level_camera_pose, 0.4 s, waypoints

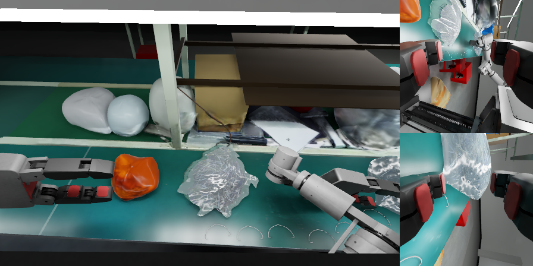R 679 671 311, 96 27 -4, 26 -96 -11, 106. L -259 483 269, 93 33 19, 33 -94 1, 106. Base. Head 0 46. Camera 741, 0 72 69, 100 0 0
R670668328596527496526404489106 L435621317593533519533406501106 B500500500 E500500

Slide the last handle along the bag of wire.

R670668327596527496526404489106
